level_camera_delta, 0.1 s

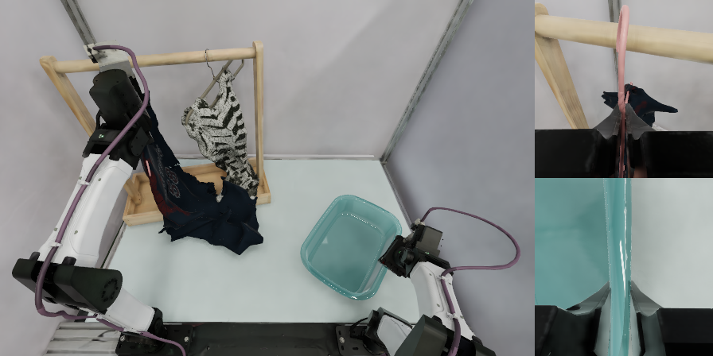R 382 757 321, 12 83 54, 77 26 -58, 16. L -367 302 568, -53 -10 84, 84 2 54, 4. Camera 825, 0 74 67, 100 0 0

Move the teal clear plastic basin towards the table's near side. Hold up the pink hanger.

R499510493494497500484 L501502505500500500496
